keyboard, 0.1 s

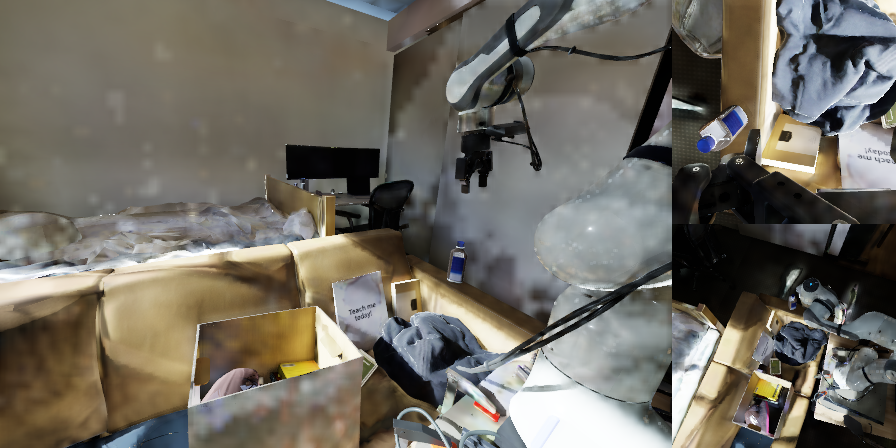R 417 95 711, 15 99 2, -84 14 -52, 88. Camera 766, 0 27 96, 100 -1 0

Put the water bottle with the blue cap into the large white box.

> d10 f17 w27 e5
